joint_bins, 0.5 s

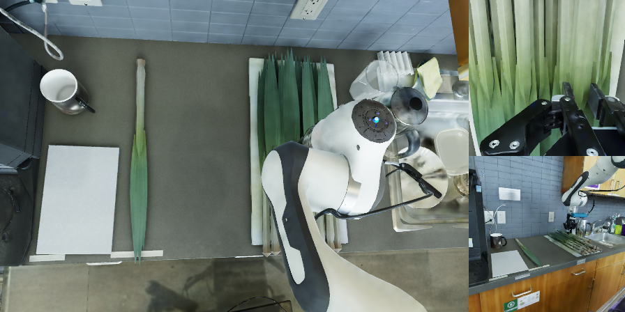R joints 16 15 -31 -115 11 127 -11, 575 -130 243, 0 2 -100, 17 99 2, 23. Camera 489 141 998, 15 -16 -97, -16 -98 14

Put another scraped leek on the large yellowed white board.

121 133 129 129 130 131 121 1
